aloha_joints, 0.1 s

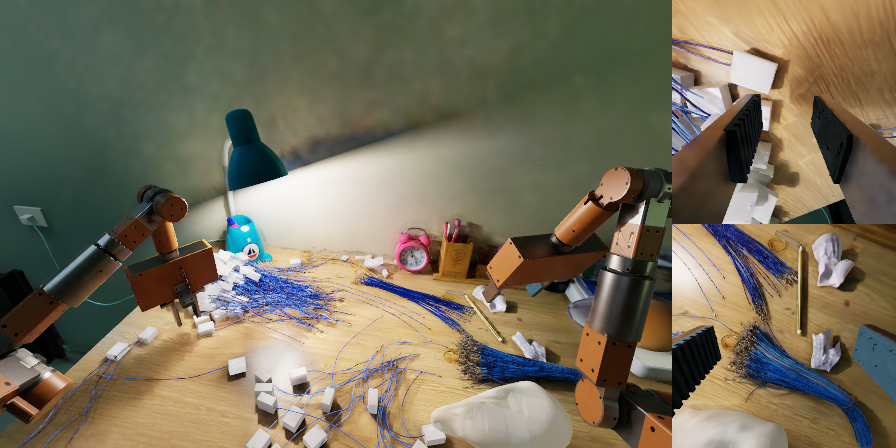R joints 157 -82 -83 -92 7 139 -15, 547 -347 158, 37 7 -93, 18 -98 -1, 88. L joints -147 -77 129 -78 -44 117 100, 594 336 55, 1 0 -100, -66 75 -1, 32. Torso joints 0. Base. Camera 51 3 574, 88 0 -47, 0 -100 0
[-2.567, -1.346, 2.258, -1.367, -0.775, 2.035, 1.740, 0.36, 2.746, -1.433, -1.451, -1.607, 0.127, 2.421, -0.256, 1.00, 0.000, 0.000, 0.000, 0.000]

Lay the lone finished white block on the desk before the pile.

[-2.565, -1.374, 2.246, -1.358, -0.749, 2.046, 1.628, 0.36, 2.746, -1.433, -1.451, -1.607, 0.127, 2.421, -0.256, 1.00, 0.000, 0.000, 0.000, 0.000]
